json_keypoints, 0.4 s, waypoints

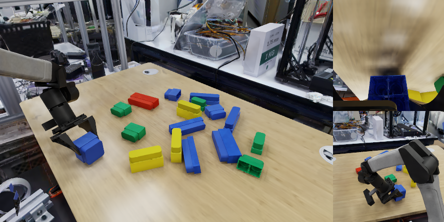R 273 131 56, 17 -51 -84, 95 30 0, 60. Camera 224 -397 468, 45 71 -54, 83 -55 -4
{"arm": {"points": [252.7, 193.0, 156.5, 234.6, 119.0, 55.5, 311.2, 143.5, 55.9]}}

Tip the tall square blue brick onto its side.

{"arm": {"points": [245.2, 191.2, 140.6, 233.3, 115.7, 42.4, 295.9, 136.0, 41.3]}}
